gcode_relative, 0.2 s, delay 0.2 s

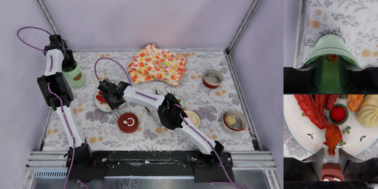R 299 184 38, 36 29 -89, 61 -79 -1, 37. L 515 464 113, 48 13 -87, 26 -97 0, 32. Camera -176 19 937, 52 2 -86, 0 -100 -2

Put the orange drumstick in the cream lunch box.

T1 G91 G1 X0.1 Y0.0 Z0.5 A0.0 B0.0 C0.0 S37.1
T2 G91 G1 X-0.1 Y0.2 Z-0.4 A0.0 B0.0 C0.0 S32.1
